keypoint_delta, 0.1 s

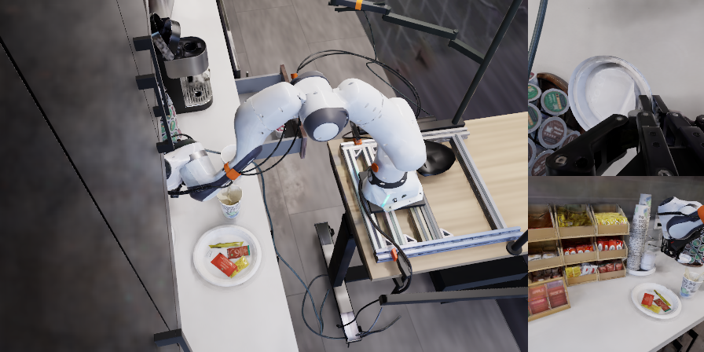R -297 1368 896, -4 88 47, 1 47 -88, 9. Camera 1484, 0 83 56, 100 0 0

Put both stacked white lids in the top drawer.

R570450558509497505509501497
